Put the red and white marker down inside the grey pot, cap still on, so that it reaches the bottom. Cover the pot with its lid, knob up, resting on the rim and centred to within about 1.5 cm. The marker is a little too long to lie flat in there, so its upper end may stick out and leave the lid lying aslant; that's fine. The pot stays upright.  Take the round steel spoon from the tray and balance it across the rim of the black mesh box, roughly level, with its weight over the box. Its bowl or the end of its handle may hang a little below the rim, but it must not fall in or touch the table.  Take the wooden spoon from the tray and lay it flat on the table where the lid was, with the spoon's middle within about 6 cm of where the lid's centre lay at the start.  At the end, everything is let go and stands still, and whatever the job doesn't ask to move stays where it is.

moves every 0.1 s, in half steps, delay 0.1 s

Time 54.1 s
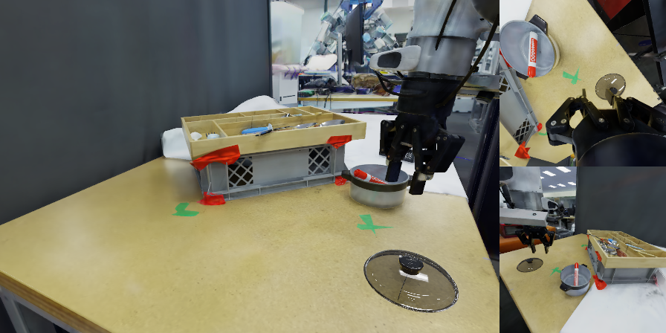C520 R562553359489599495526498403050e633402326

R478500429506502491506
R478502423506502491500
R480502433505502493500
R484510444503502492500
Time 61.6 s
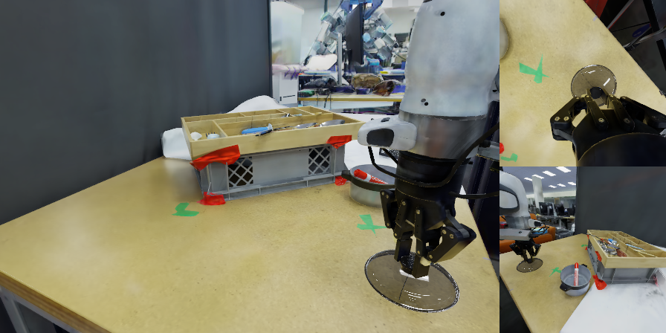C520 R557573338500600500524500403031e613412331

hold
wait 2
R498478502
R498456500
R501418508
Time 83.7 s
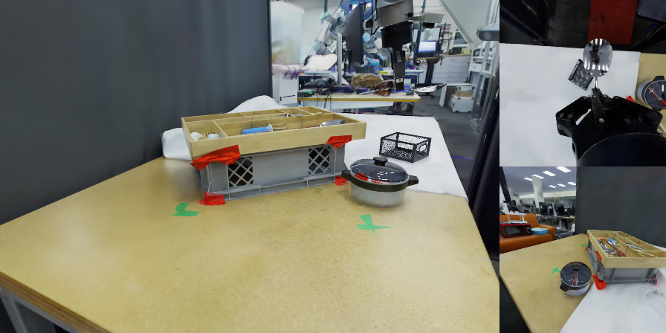C520 R613526471522597502458512410007e631420362

R543538530496542497493
R541554530498546498493
R539564530498544498493
R530564526498538498493
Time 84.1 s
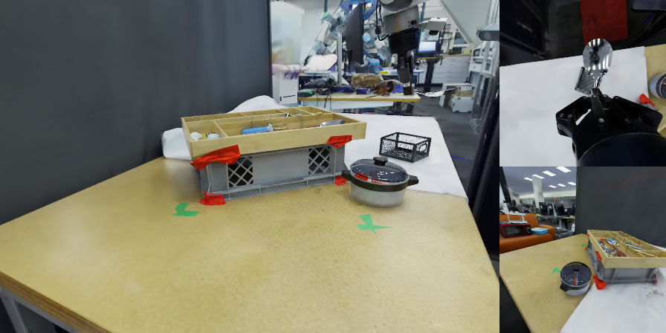C520 R621531474525597499441514420007e631423366

R516562521498530498493
R503554519498524500493
R495548515498520500493
R494540513498516502493
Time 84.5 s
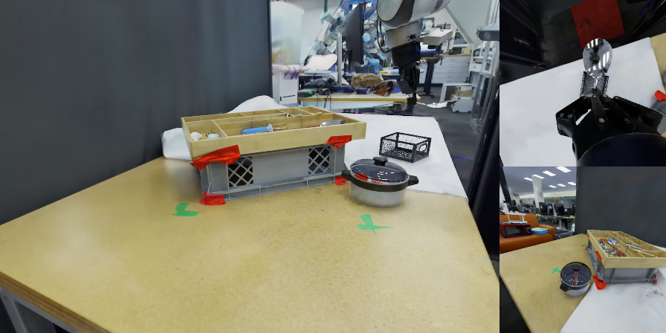C520 R624538476527596496431516429007e630428370

R494536513498514502493
R494532511498512502493
R494530511498512502493
R494530509498510502493
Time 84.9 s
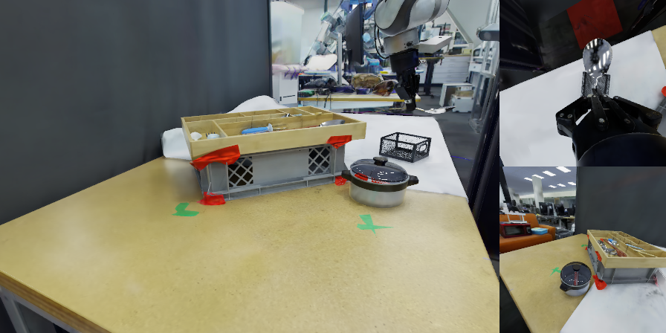C520 R625542476527596495427517434007e629431372

R494530509498510502493
R492524509497508504493
R490520508497504504493
R490514508
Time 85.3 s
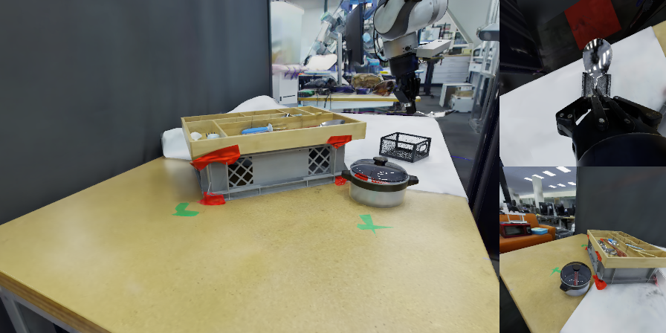C520 R625544476527596494425518436007e629432372

R490512508
R490512508
R491512506
R495512505
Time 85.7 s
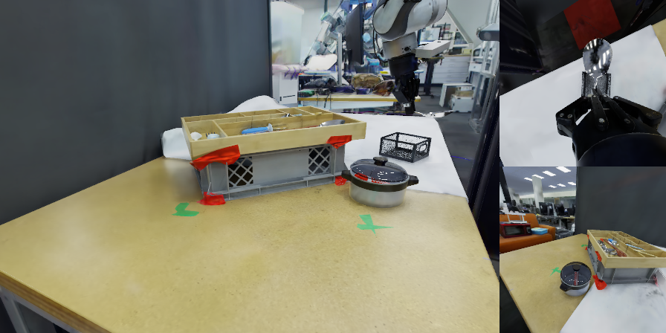C520 R624544477527596494425517436007e628433373

R497510504
R500504502
hold
R501496496
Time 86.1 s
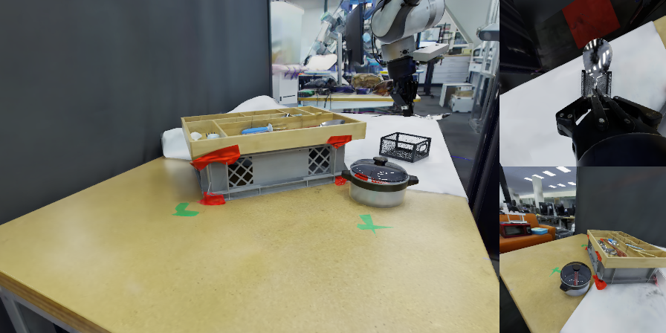C520 R624546478526596494424516437007e628434374

R499496496
R499496496
R499498496
R499498496
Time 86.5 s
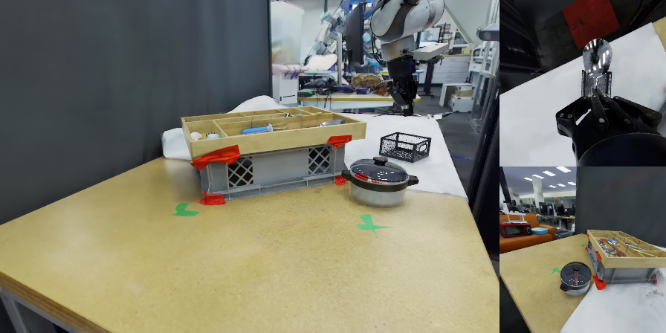C520 R624546478526596493425516436007e628435374

R499498496
R499498496
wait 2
R501516496499504504493
R501534494499508508493
R501552494499508508493
R503564496499506506493
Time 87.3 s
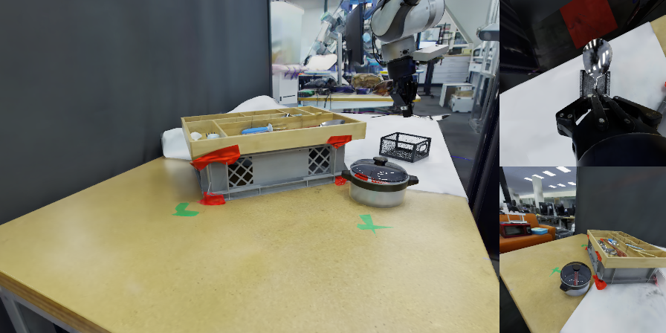C520 R623548477523597491423513438007e629436375

R502566500
R499560506
R499550508
R498540510
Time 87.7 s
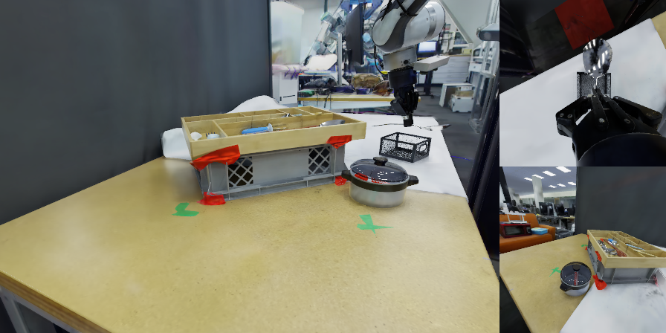C520 R624555475522597489422511439007e629438377

R498534512
R498528512
R498528512
R500530512
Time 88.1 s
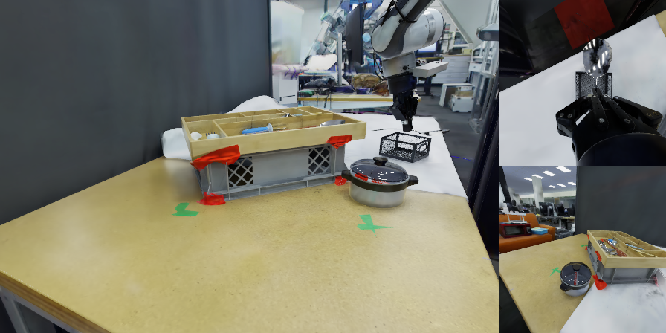C520 R624558475522597489422510439007e629440378

R500530512
R500526512
R500522512
R498516512
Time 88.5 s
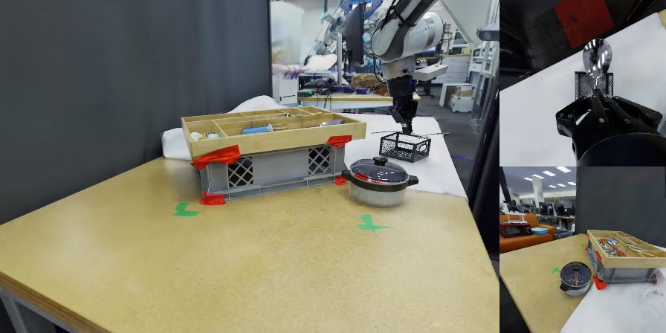C520 R624560475522597489422510438007e629441378

R497514514
R498512510
R501508506
R501504504
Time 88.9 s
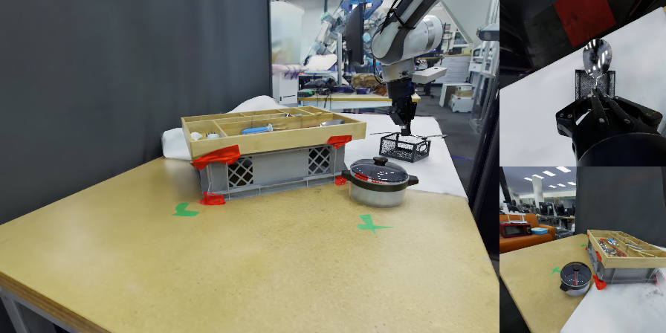C520 R624562477521597491422511438007e629441379

hold
hold
hold
R500500502500502500527
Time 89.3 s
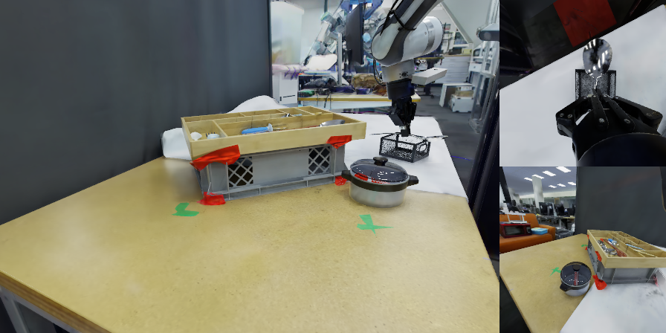C520 R624562477521597491422511439007e629442379

R500500502500502500527
R500500502500500500526
R502500500500500500517
R502500500498500500508
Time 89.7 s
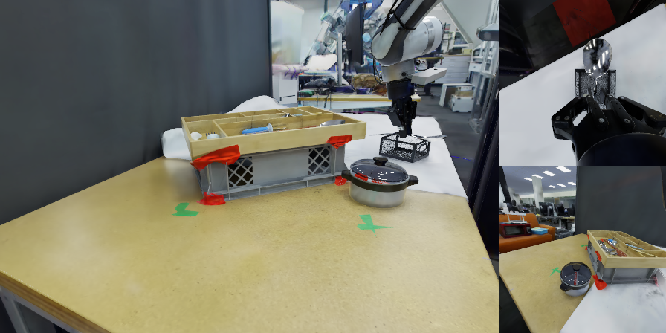C520 R624562477521597491421512439034e629442379

hold
hold
hold
hold
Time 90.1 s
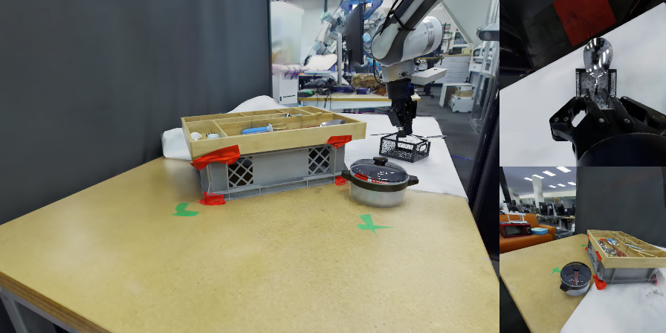C520 R624562477521597491421512440034e629442379

R501498496
R501498496
R501498496
R501474496
R500450498
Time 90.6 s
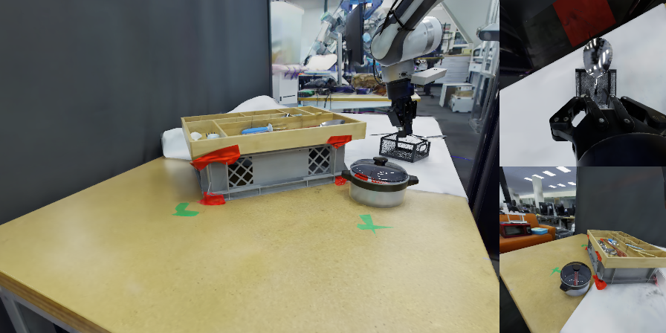C520 R624562477521597490421511440034e629441379

R483410493500486502500
R466376484499474504500
R442360471499460508500
R424358460499452508500
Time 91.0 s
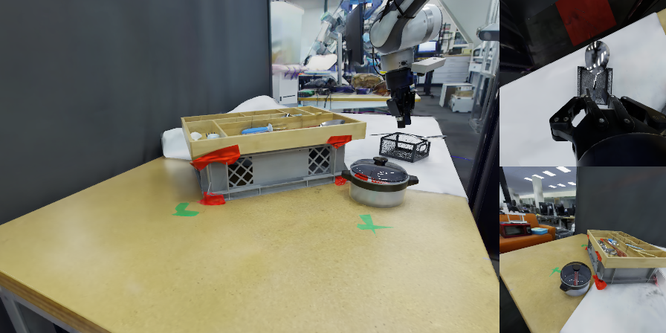C520 R620549479520598492426509433034e629437376

R408378447497446508500
R400400437497444508500
R404432436497448506500
R412456437497454504500
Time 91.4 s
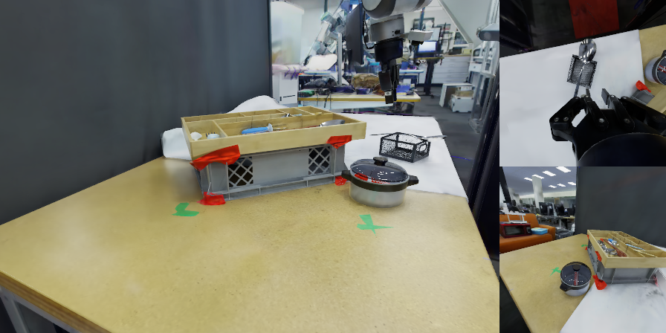C520 R604532475515599495444505417034e628429370

R419470442500458502500
R449482454500468500500
R449488456500470500500
R443492457500470502500
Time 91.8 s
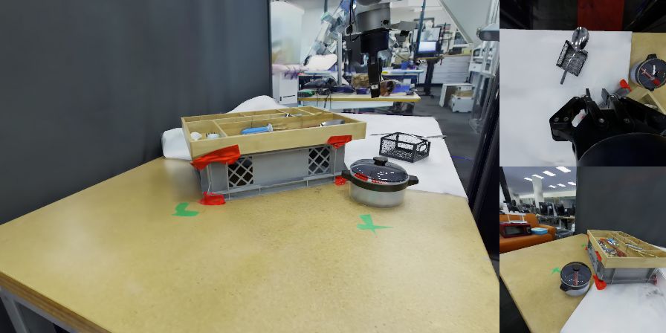C520 R591529469513599496458502409034e626426366

R429492456502466502500
R442492461502472500500
R438492462504472501500
R433492465504470503500
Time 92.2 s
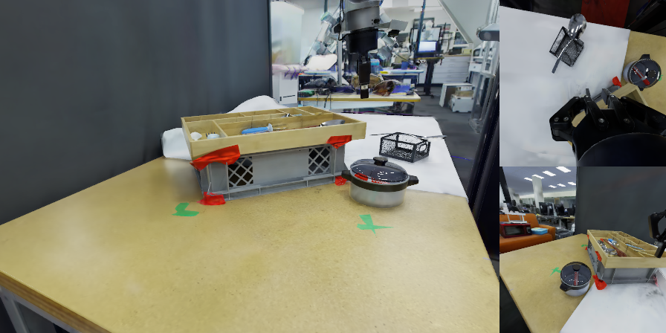C520 R581529465511599496470500405034e624426365

R423492464504468503500
R438492472506474503500
R433492476506472503500
R427492476506470503500
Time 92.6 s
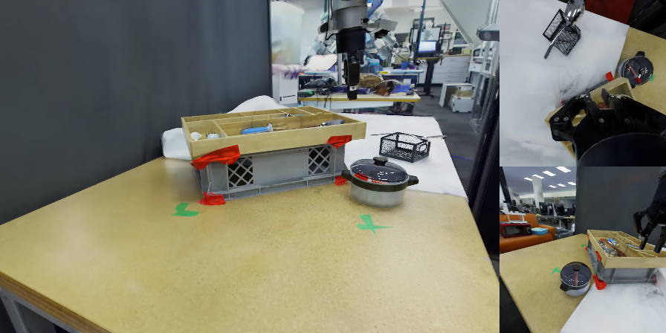C520 R570529459509599496482498402034e622426363

R417492477505466505500
R432494483506472503500
R428498485506472503500
R423502486506470503500
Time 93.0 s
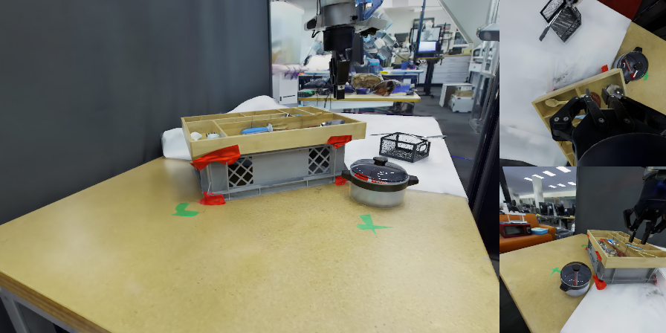C520 R560528455507600497494497400034e620426362

R412504482506468503500
R427504489506474503500
R423504486506472503496
R423506488506470503500
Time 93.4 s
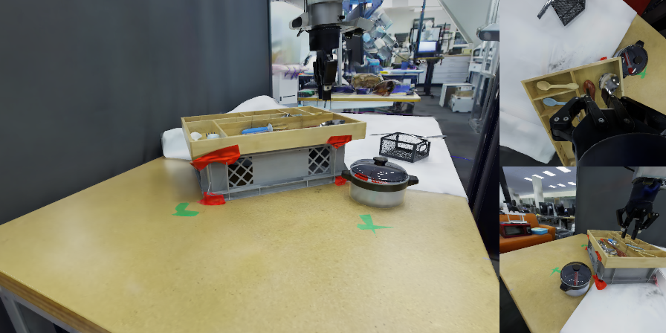C520 R549528451504600497507497400033e617428362

R421506488506470503500
R429506489506472503500
R441514491506474503500
R454522496506476503500
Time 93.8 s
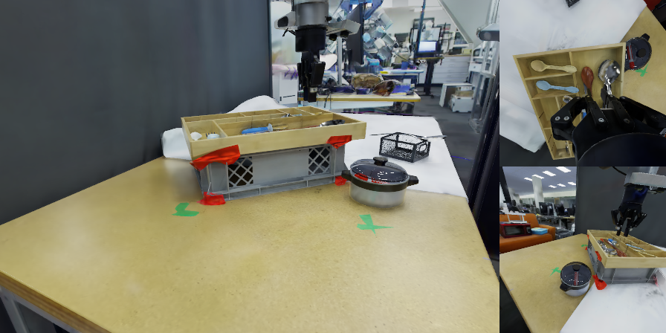C520 R539529448502600498519497402029e614430363

R465526500506478501500
R469526502506480501500
R471522505506482501500
R471518505508484503500
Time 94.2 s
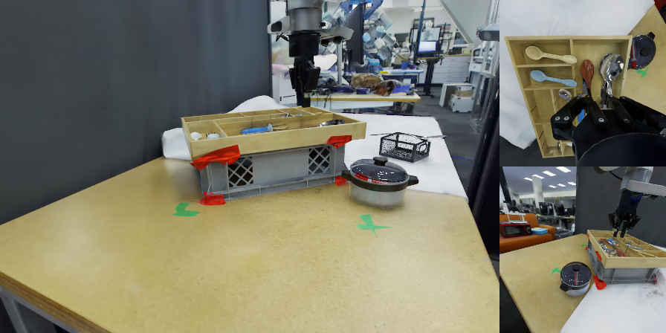C520 R535532447502600497527496404029e613433363

R473516505508486503500
R473514505508486503500
R473514503508486503500
R477512504508488501500
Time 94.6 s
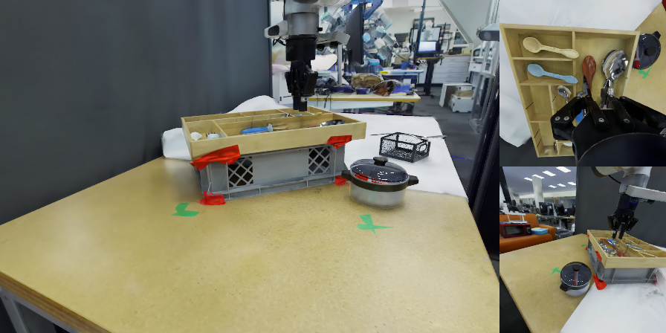C520 R533534446500600497531497405029e612434364

R481508505508492501500
R485504505508494501500
R486502508508494501500
R486502508506494501500
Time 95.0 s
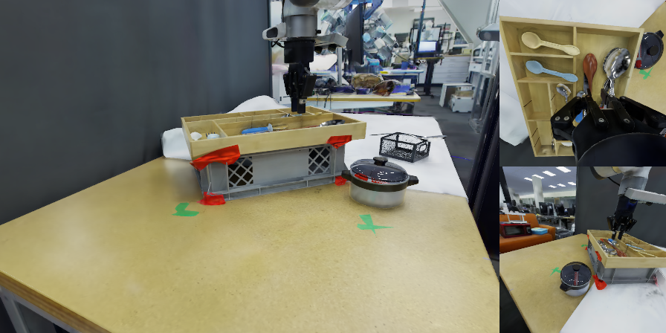C520 R532535446500600497532497405029e611435364

R487502506506494501500
R489502504506496501500
R491502502
hold
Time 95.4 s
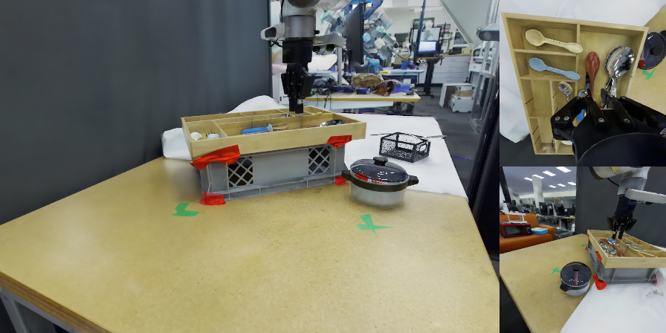C520 R531535447500600500534500406029e611435364

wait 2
R504500499
R504500499
R504500499
R504500499
R504500499
R504500499
R504500499
R506518499
R508534499
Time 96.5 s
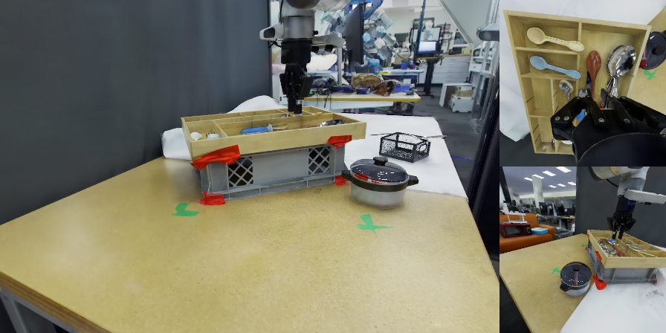C520 R530535447500600500535500406029e611435364

R508534499
R506538499
R504534501
R502532500
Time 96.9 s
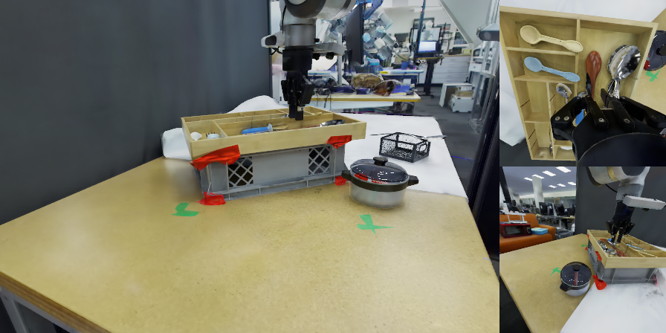C520 R531541447500600500535500406029e611436365

R502528502
R502522502
R501520504
R501518504
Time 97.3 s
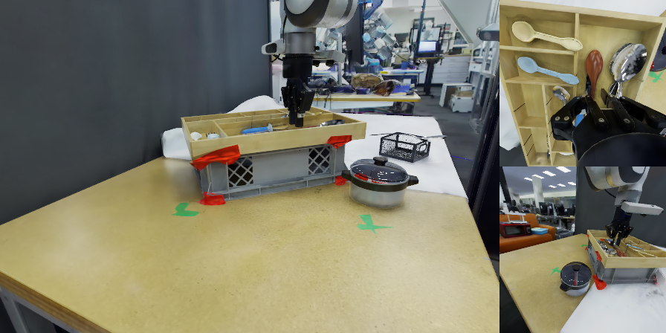C520 R531544446500600500535500406029e610438365

R502520502
R502516502
R502512502
R502506502
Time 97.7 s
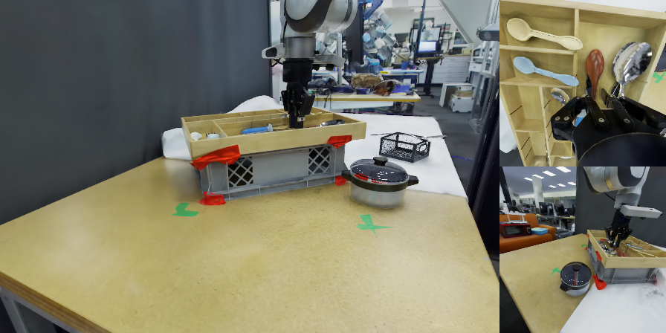C520 R531547446499600500535500406029e610439366

R501502504
hold
hold
hold
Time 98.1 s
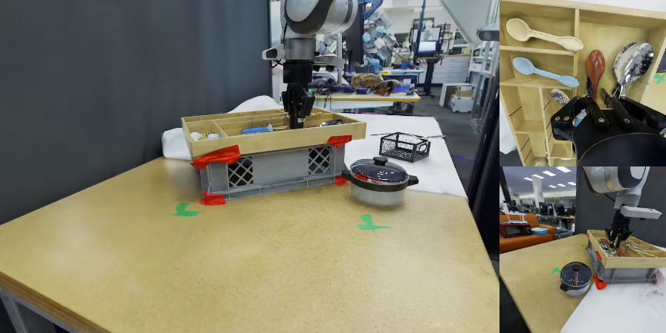C520 R532547447500600500535500406029e610439366

hold
hold
R498500500500498500470
R498500500500498500470
R498500500500498500473
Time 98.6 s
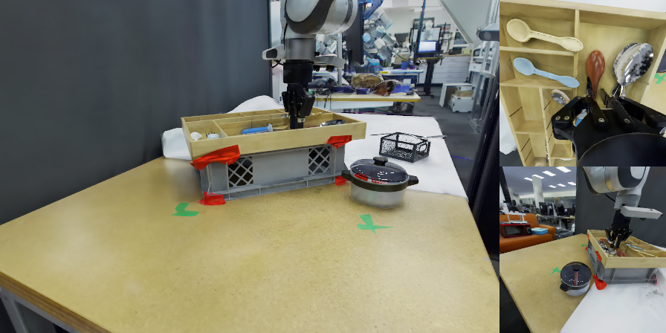C520 R532547447500600500534500406017e610439366

R498500500500498500483
R498500500500498500487
R498500500500498500487
R498500500500498500487
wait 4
R498480500
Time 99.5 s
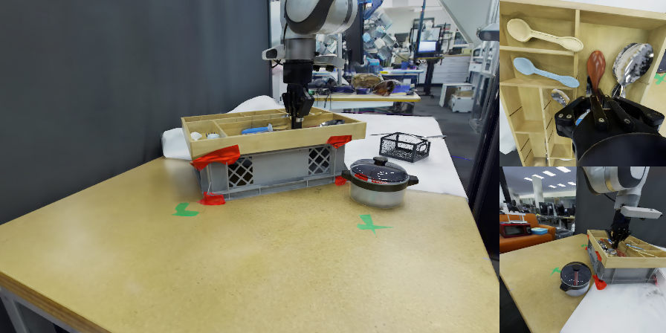C520 R532547447500600500535500406012e610439366

R498458500
R500418500
R503382496
R508396491
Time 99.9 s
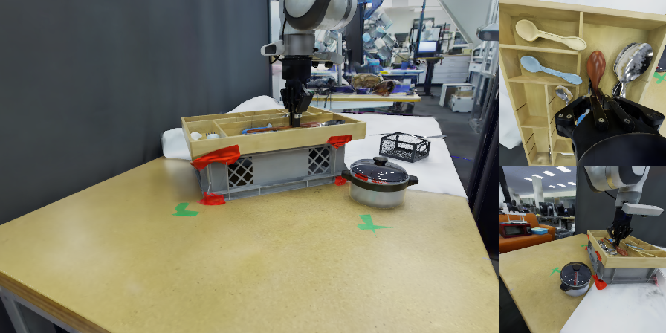C520 R530541448499600502535502406012e610437365

R508426487
R509462483494502497490
R509488483494502497490
R509498485494502497490
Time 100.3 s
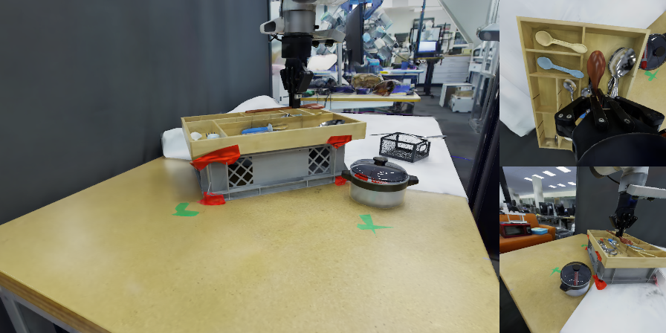C520 R530532449499600502535503407012e611434363

R509498485494502497490
R506496489
R504496491
R501494494
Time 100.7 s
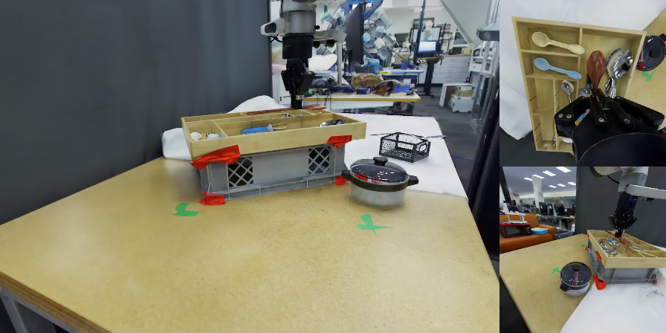C520 R532532447501600501535500406012e611434363

R499492496
R498492498
R498494498
hold
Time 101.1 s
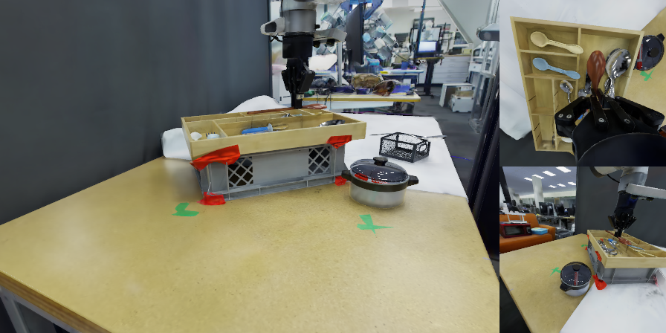C520 R531531447500600500535500406012e612434363

hold
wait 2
R508502477
R514502456
R522504427
